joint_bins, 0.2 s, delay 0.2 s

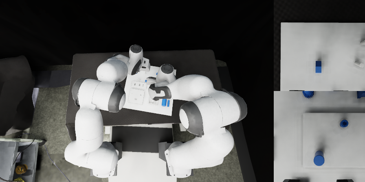R joints 5 14 9 -145 -5 159 73, 448 -133 103, 0 1 -100, -17 -99 -1, 36. L joints -13 36 -8 -110 7 145 31, 588 36 85, 0 0 -100, -18 -98 0, 29. Camera 48 29 1173, 32 0 -95, 0 -100 0

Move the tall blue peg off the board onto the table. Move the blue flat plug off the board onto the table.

129 128 127 128 128 128 128 119 128 128 128 128 128 128 128 96
